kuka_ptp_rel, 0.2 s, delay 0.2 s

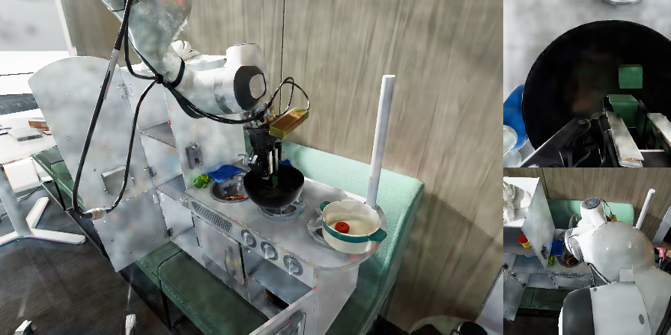R joints -29 18 -6 -113 -13 138 -81, 508 -391 524, 0 -21 -98, -81 57 -12, 26. Camera -162 -318 880, 90 -2 -43, -3 -100 0

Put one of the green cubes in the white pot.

PTP_REL {A1 -2.62, A2 -1.27, A3 -0.15, A4 -1.35, A5 0.24, A6 1.31, A7 -6.05}
GRIP(0.4)
